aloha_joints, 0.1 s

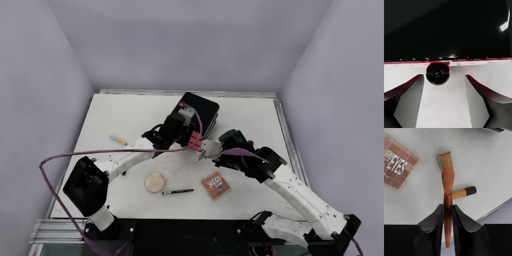R joints 43 68 72 -60 9 -40, 234 -158 235, 52 26 -81, 85 -25 46, 9. L joints -41 99 73 -12 -10 -7, 381 20 164, 71 -36 -60, -46 -89 -2, 56. Camera -99 0 938, 55 -2 -84, 0 -100 3
[-0.709, 1.723, 1.265, -0.212, -0.179, -0.125, 0.63, 0.745, 1.187, 1.249, -1.050, 0.159, -0.694, 0.10]

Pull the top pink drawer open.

[-0.693, 1.754, 1.304, -0.263, -0.172, -0.147, 0.63, 0.750, 1.189, 1.247, -1.049, 0.165, -0.690, 0.00]
